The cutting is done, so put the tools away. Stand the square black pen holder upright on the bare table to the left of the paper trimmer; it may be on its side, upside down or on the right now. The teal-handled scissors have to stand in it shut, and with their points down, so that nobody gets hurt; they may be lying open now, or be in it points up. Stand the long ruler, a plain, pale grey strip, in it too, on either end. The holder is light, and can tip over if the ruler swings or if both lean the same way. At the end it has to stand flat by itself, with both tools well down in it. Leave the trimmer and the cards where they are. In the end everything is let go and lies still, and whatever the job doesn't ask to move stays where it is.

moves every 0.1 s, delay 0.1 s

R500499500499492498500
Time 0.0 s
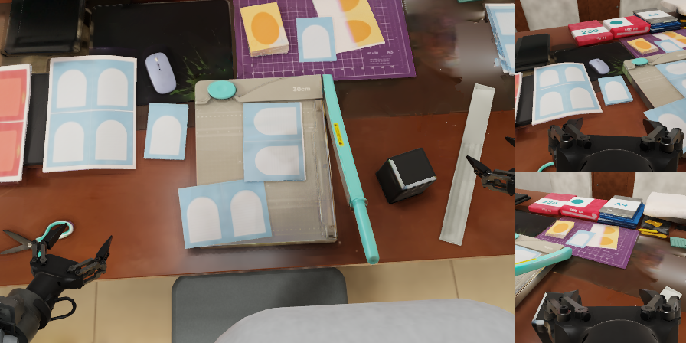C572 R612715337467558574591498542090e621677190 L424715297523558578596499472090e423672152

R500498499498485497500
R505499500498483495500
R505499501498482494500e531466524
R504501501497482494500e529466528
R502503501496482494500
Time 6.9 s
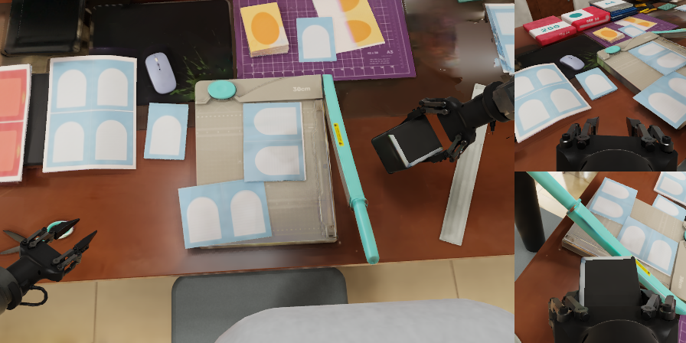C572 R574716337446584496454475585081e638617259 L420722299544562565582502442043e398666165

R479472506512491501490 L490512503498512502500
R477473505513490501490 L491514504498515502500
R480478503510492501490 L491510505498511502500
R479480503511492501490 L489512504498511502500
R474479503513489500490 L490513505498516502500
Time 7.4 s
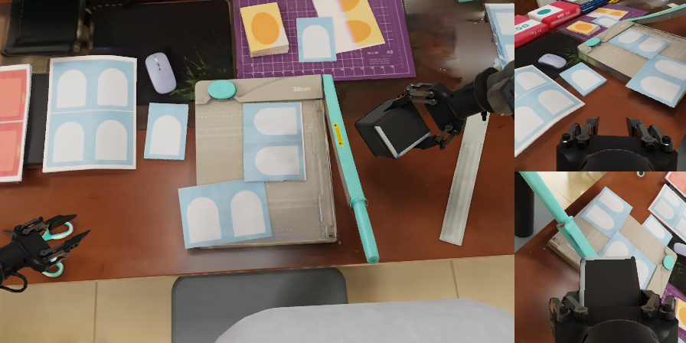C572 R564704340444583504443458571081e640617255 L417727301556565552566503425043e384660177

R480484501509492500490 L490510505498510502500
R479487501509492500490 L490510504498510502500
R474487502513489500490 L492513503498516502500
R466485500515486500490e500504501 L486514508498518503500
R465488498514486500490 L485516506497518503500
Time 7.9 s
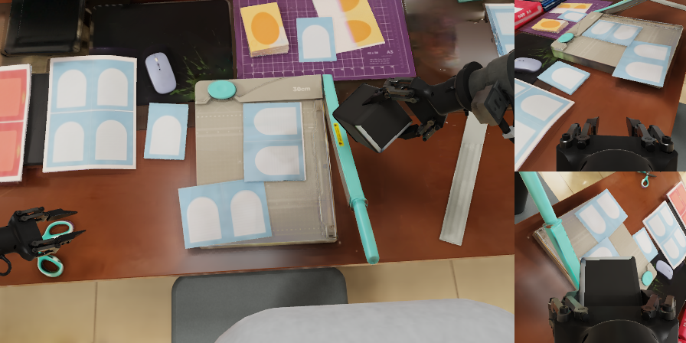C572 R553696341443581512432445549081e640617254 L413732303565568534544503410043e373655194

R464493496514486500490 L484517505497517504500
R465496496514485500490 L483517505497517504500
R463498495513485500490 L484517505497518504500
R463501495513486499490 L488515509498519502500e514554530
R462504493513485499490 L495506513500509500500
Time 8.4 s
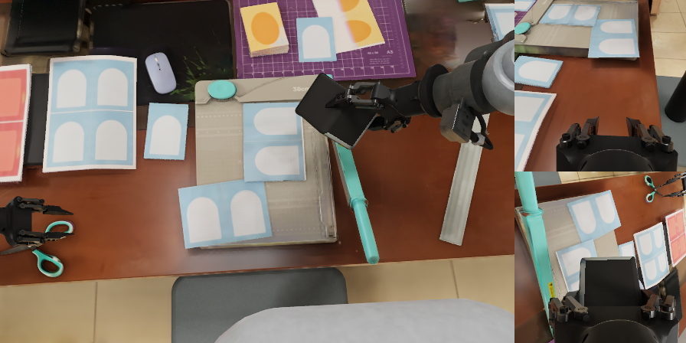C572 R536693341439577518424437516081e639617257 L407741304568573507511499401043e368652216

R462505492513485500490 L495501508
R462508492512485500490
R461510491512485500490 Le496489504
R475507493507490499490 Le495486504
R476509492506490499490 L498500499
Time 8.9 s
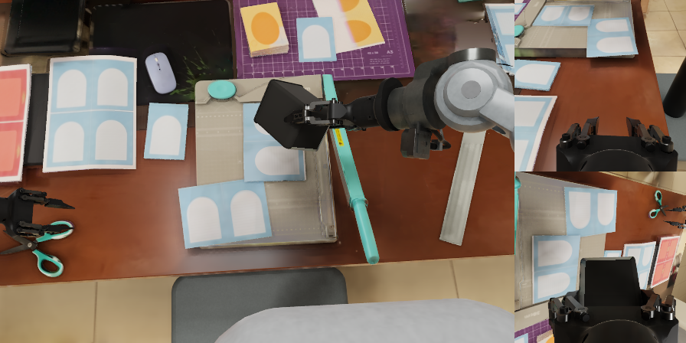C572 R518696337434573519425437482081e635617266 L405741306568573504506499400043e369657221

R470510495511488500490
R475509492507491500490
R474511490506490500490e488493518
R469512494510488500490e484492523 Le496489504
R476512492507490499490 Le496488504
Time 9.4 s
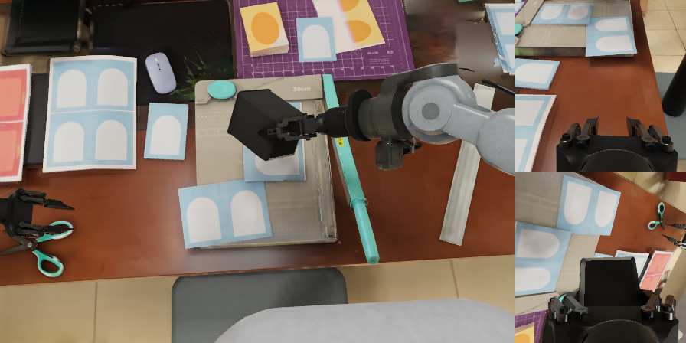C572 R507699336431569520429441461081e632616272 L406742306569573504507499400043e369656221

R475512491507490500490 L498500500
R470515492510488500490
R474514491507490500490
R474514492507490500490
R470516494509488500490 Le498491503
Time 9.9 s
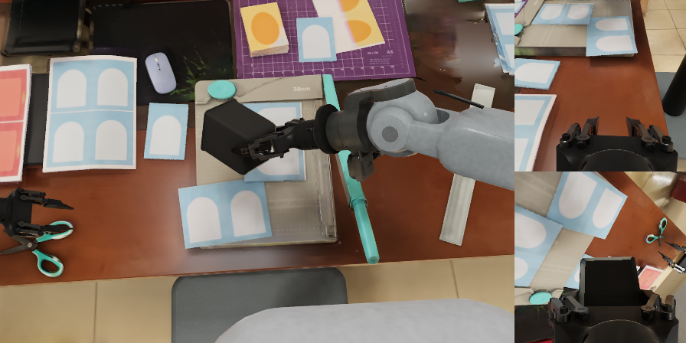C572 R495706333428567517438448441081e624617282 L406742306568573504506499400043e368653222

R473515491507490500490 Le497490503
R473516491507490501490 L498500499
R470518491509488501490
R473518491507490500490
R473518490507490500490
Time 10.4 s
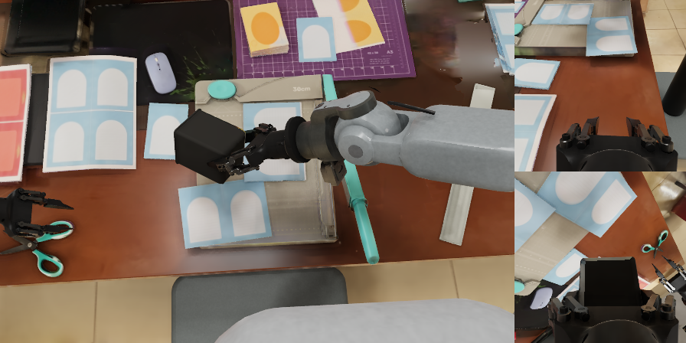C572 R481713331424563514451458423081e615620292 L405742306568573504506499400043e367651223

R470519491508488501490
R472519490507489500490
R472521490507490500490
R470521489508489501490
R473521489507489501490 Le498494503
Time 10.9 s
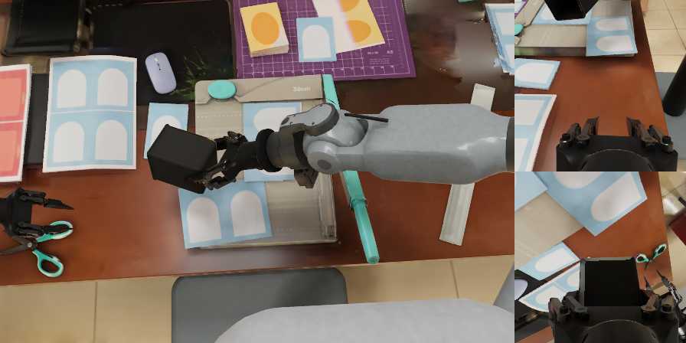C572 R468721328421561509466470411081e604625301 L405741306568573504507499400043e367651223

R472521489507489501490e469509517 Le498493503
R470522490508489501490e466510517
R472523489508489500490
R472523488508489501490
R470523489508489501490
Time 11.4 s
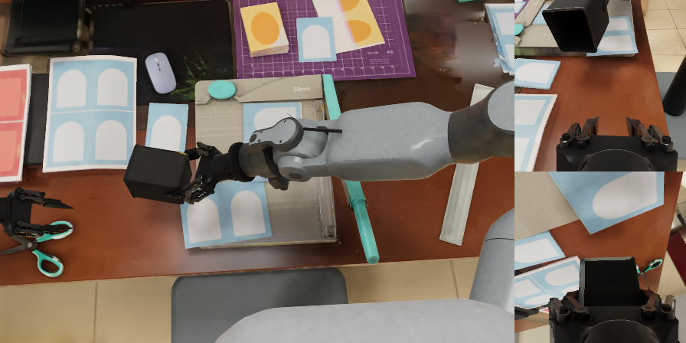C572 R455731324419558503484483403081e589631308 L405741306568573504507499400043e367649224

R471523488507489501490
R473525489506490501490
R476528490506491501490
R479526491505492501490
R486517492503495500490
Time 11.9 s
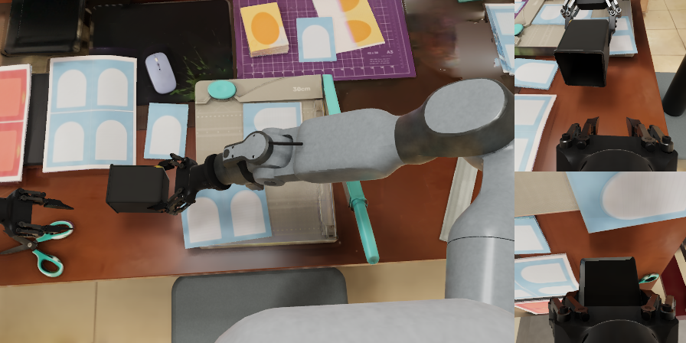C572 R443743321417556497501496400081e575639312 L405742306568573504507499400043e367649224

R492515495502497500490
R495515496e497519497
R497516497e500521496 Le499494503
R496512497500499501490 Le499494503
R497510499
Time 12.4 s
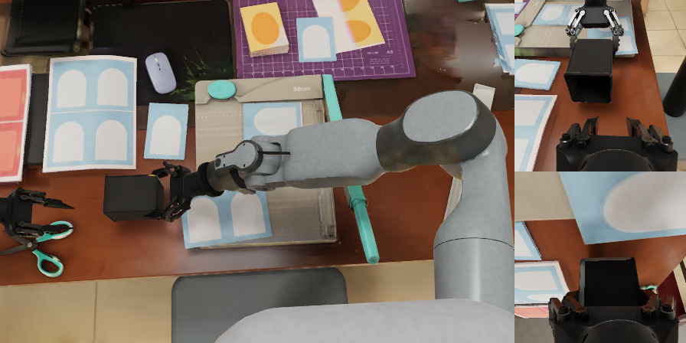C572 R440750319417556495505498400081e571646312 L405741306568573504507499400043e367648224

R497508498
R497507496
R497506496501498500490e502512497
R498506497e503514496
R498505499
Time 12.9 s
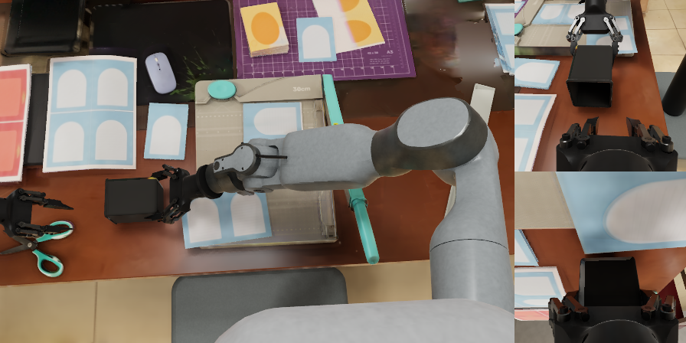C572 R438754319417556494507500400081e570650311 L405742306568573504507499400043e367648224

R499505500
R499502498
R498500498
R498499498
R498499498
R498499498
R498499498
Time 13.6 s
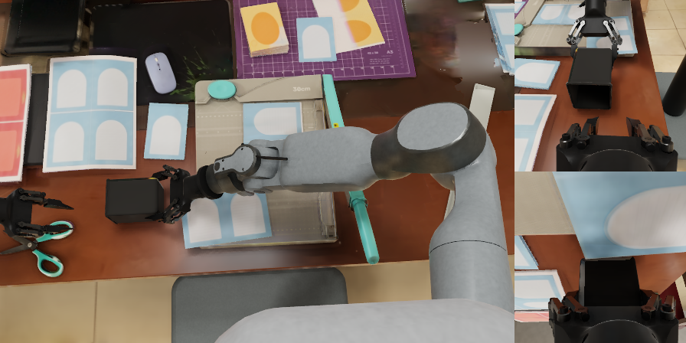C572 R438755319417556494506500400081e571653310 L405741306568573504507499400043e366648225

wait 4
R500502500
R500504500
R501506500
R501506500
R501507500e504511496
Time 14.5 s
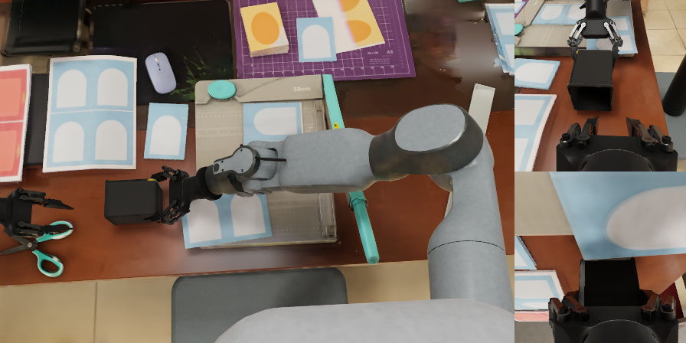C572 R438756318417555494507500400081e570654310 L405741306568573504507499400043e366648225

R501506500e505513495
R501506501
R502506503
R502506502
R501506501
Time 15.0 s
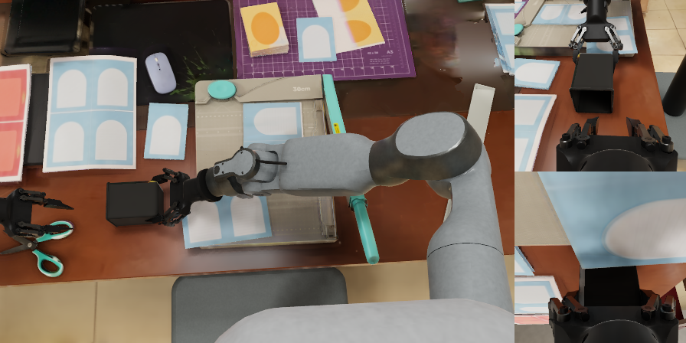C572 R438759318417555494507500400081e571658309 L405741306568573504507499400043e366648225

R501507501
R500500500
R500500500500500500490
hold
R501502501
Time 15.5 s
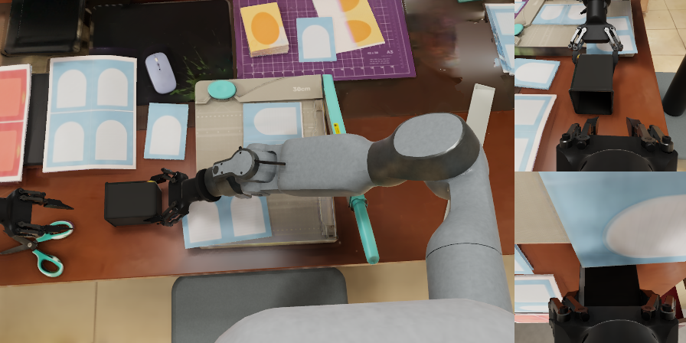C572 R437759318416555494507500400081e570658308 L405741306568573504507499400043e366648225

R501501501500500500514
R501501501500500500509
R501501501500500500507
R501501501
hold
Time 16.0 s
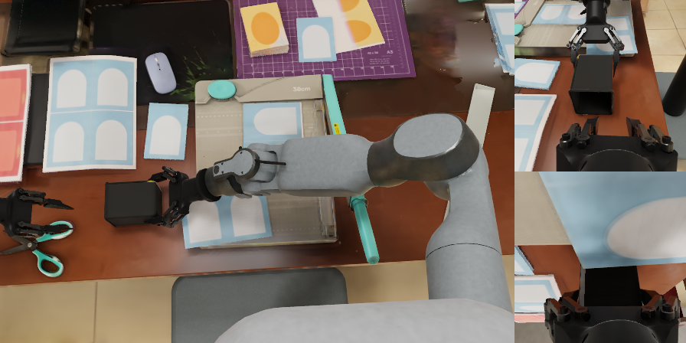C572 R437759318416554494507500400088e571658308 L405741306568573504507499400043e367648225

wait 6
R509493500 L511509501500501500500
R518486501 L522519502
R522484503 L532524500
R520485503 L532524499
R516487501 L528521498
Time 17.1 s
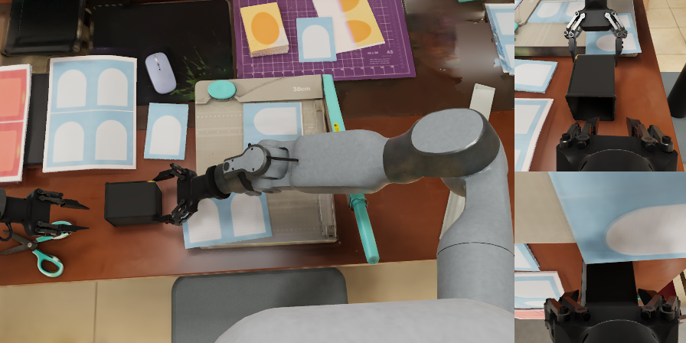C572 R443754319416554494507500400089e576654309 L413748308568573504506500400043e368652226

R515482501 L527523498
R515477502 L526526499
R512480502 L521521498
R516478504500502499500 L515515498
R521474504499504498500 L511514500
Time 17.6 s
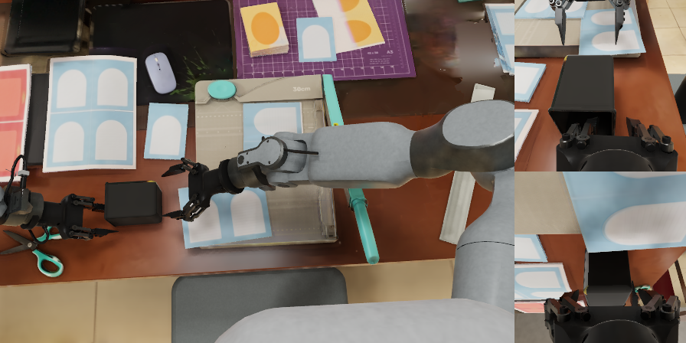C572 R450746319417555494507500400089e585647308 L425759308568573503506499400043e370660228

R515479505499503499500 L509510499
R518482507498504498481 L504505498500501500460
R525481508497507496481 L500502499500500500460
R528478510498508496487 L501501500500500500470
R529479510498508496500 L501501499500500500490
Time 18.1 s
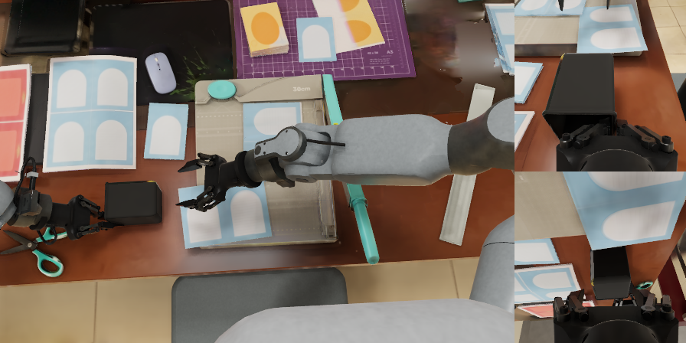C572 R461737321420560499498496400072e595639305 L427761308568573503505500400007e371662229

R532481510497509495500
R533481511497510495500
R522486508498507497500
R523487507498507497500
R529486508497510496500
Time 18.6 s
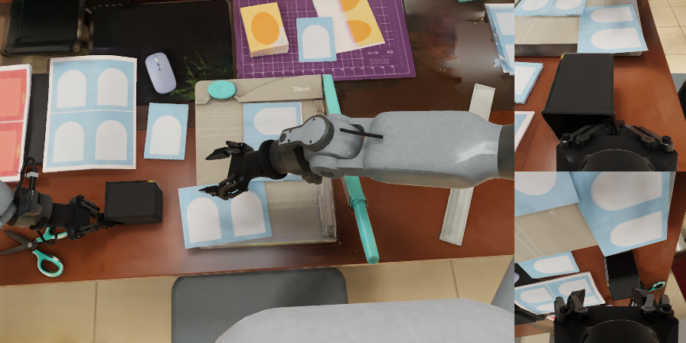C572 R474730326425566507484492402071e606630300 L427761308568573504505500400004e371662229

R534483510497511495500e522478483
R524487506498507497500e514483488
R524488507499507497500
R530489506498510495500
R533487507498510495500
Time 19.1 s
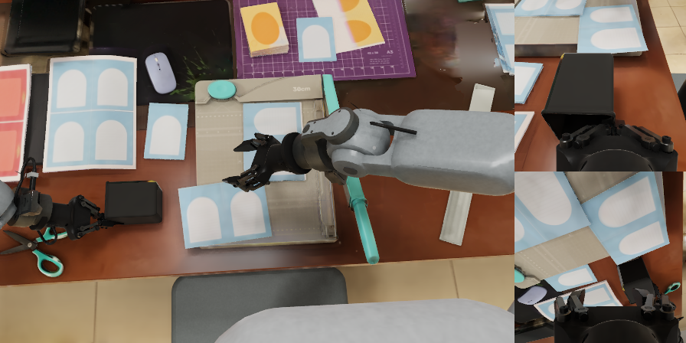C572 R489725329433573515468489406071e615623293 L427761308568573504505500400004e371662229

R523489505498507498500
R520491506498507498500 L500492499
R520494504498506497500 L500484499
R517493503499505498500 L500481501
R514494503500505499500 L500483503
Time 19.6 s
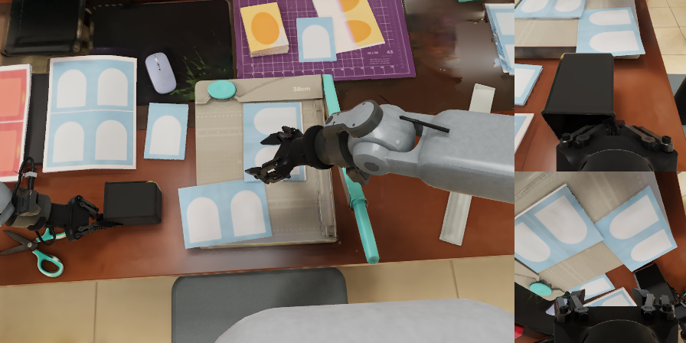C572 R500721332439577520456488411071e622620286 L427758307568573503505499400004e370660228

R511495501500504499500 L500486502
R509497500499503499500e503492495 L500487503
R507497501e501492497 L500489502
R507497502500502499500 L500490502
R506497501 L499491502e500500498
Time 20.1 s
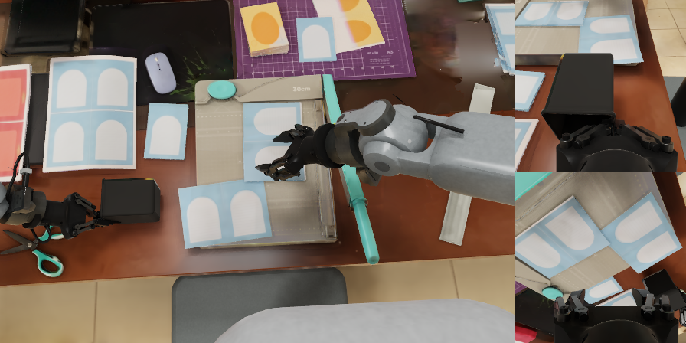C572 R506720333442578523450488414071e624617283 L427753307568573503505499400004e369657227

R505498500499502499500 L500491503e500501498
R505498500 L501492502
R503497500 L501494501
R502498500 L500496501
Re499495501 L500497501
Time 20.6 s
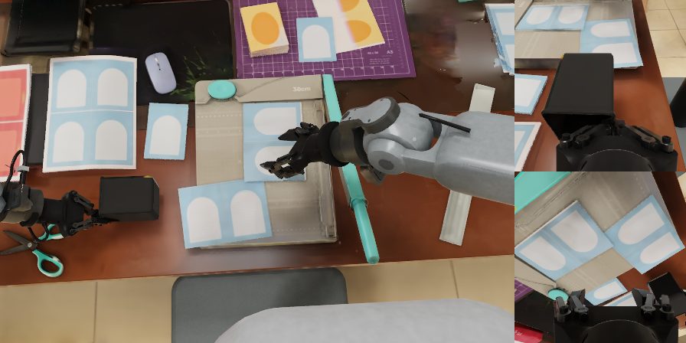C572 R508719334444579523448488415071e625617282 L427751307568573503505499400004e369657226

Re498495501 L500498501
L500498501
R498499499 L499498502
R499499498 L499498501
L499498501
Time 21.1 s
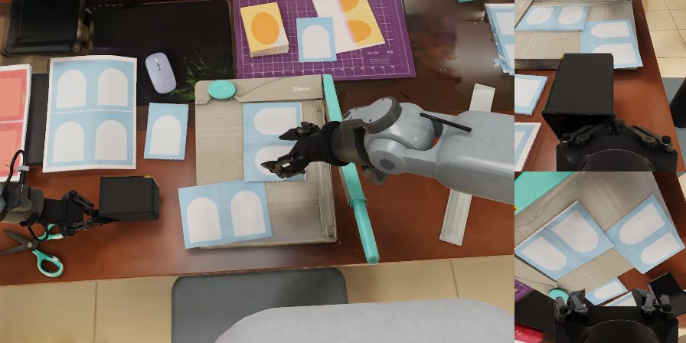C572 R508719334443579524448488415071e625616282 L427751307568573503505499400004e369656226

hold
hold
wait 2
R514497503499506498500 L500499501503503503497
R529495505498510496500 L500498503506506506497
R536492506498511496500 L501496504507508506497
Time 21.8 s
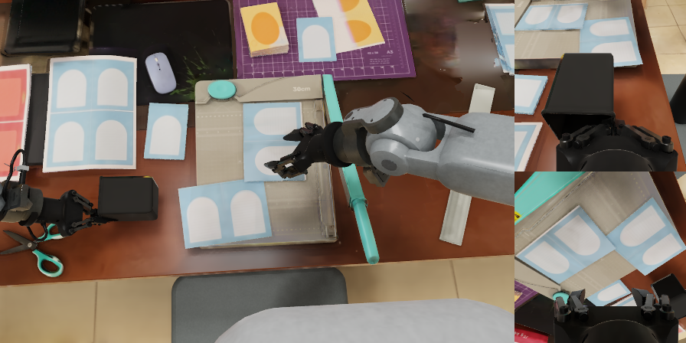C572 R511719334447581525444488418071e626615280 L427750308566575503503502400004e369656226

R525494505499508497500 L502497502504505504497
R525495504499508498500e506489486 L501498502505505505497
R532496503498510497500e507487483 L500499502506507506497
R539495506498512495500 L501497502507508506497
R525495504499508497500 L501498502505505504497
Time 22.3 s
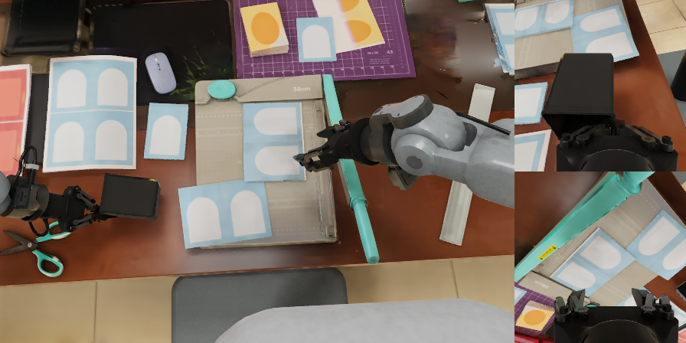C572 R527717336457585531430490430071e631611272 L427749309559581504490512401004e368654226

R524496503499508498500 L501498501505505505497
R532499502498511497500e507493483 L501499502506506506497
R537498503498512497500e507492481 L502497502507507507497
R525497503499507498500 L501498501504505504497
R525499503499508498500 L502498501504505504497
